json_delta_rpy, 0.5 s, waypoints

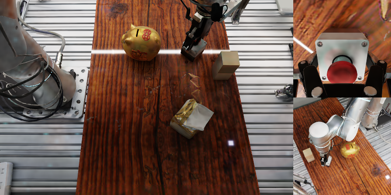R 545 186 55, 0 0 -100, -70 -71 0, 72. Camera 361 -312 725, -1 37 -93, 100 1 -1

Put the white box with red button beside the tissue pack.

{"arm": {"position": {"x": 0.1, "y": -1.1, "z": 16.0}, "rotation": {"roll": 0.1, "pitch": 0.0, "yaw": 0.2}, "grip": 0.35}}
